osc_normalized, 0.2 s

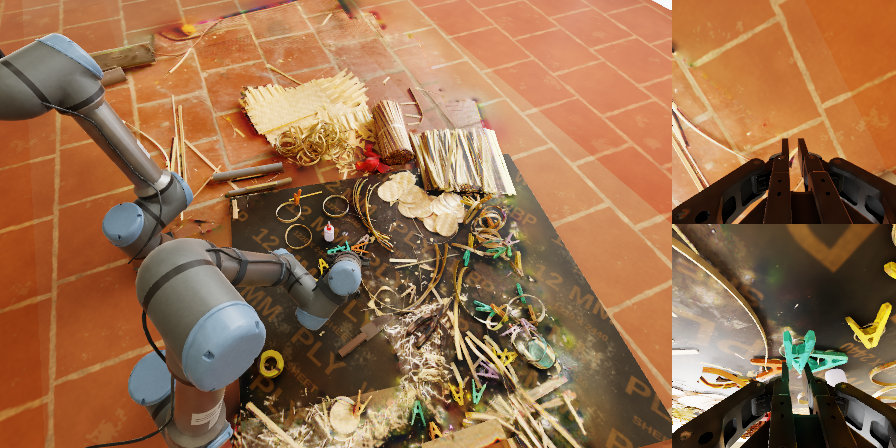R 569 -87 46, 32 49 -81, -83 55 0, 17. L -183 812 278, 0 0 -100, -86 50 0, 12. Camera 311 -507 1051, 23 47 -85, 89 -45 0

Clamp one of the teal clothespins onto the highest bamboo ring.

[-0.025, -0.032, -0.006, -0.001, 0.001, -0.006, 0.99, 0.000, 0.000, 0.000, 0.000, 0.000, 0.000, 0.74]
